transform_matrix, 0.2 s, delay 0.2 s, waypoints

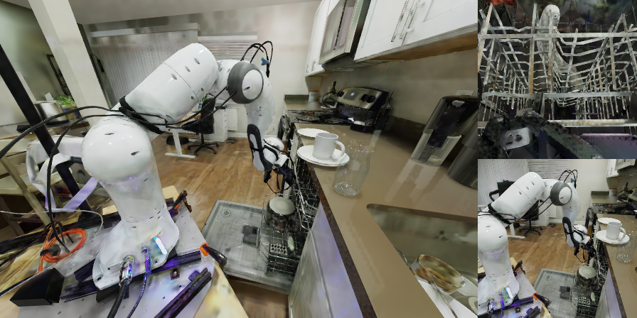R 717 -39 -204, 51 -56 -66, 75 67 1, 88. Camera 29 -418 304, 52 73 -45, 81 -58 0
matrix: -0.434 0.746 0.505 0.717 0.496 0.666 -0.557 -0.039 -0.752 0.009 -0.659 -0.204; gripper: 0.088

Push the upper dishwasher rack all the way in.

matrix: -0.408 0.756 0.511 0.712 0.466 0.654 -0.596 -0.034 -0.785 -0.005 -0.619 -0.191; gripper: 0.089
